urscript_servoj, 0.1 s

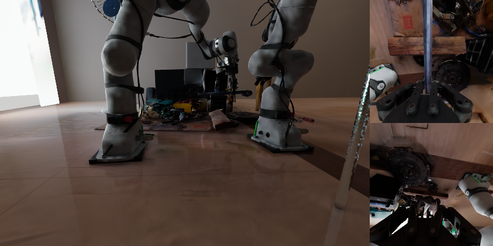R joints -8 -19 -28 -140 18 100 46, 322 -442 252, -7 56 -83, -100 -9 2, 50. L joints 108 -25 -165 -96 -15 126 -130, 332 -278 196, -3 -13 -99, 98 -20 0, 21. Camera -664 160 245, 97 -12 -23, -12 -99 0
servoj([-0.1313, -0.3385, -0.4952, -2.4477, 0.3061, 1.7396, 0.7980]) # right
rq_move(111) # right
servoj([1.8782, -0.4318, -2.8873, -1.6830, -0.2580, 2.1952, -2.2640]) # left
rq_move(196) # left

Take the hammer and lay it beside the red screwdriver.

servoj([-0.1689, -0.5305, -0.4293, -2.6348, 0.3789, 1.8419, 1.0016]) # right
rq_move(112) # right
rq_move(254) # left
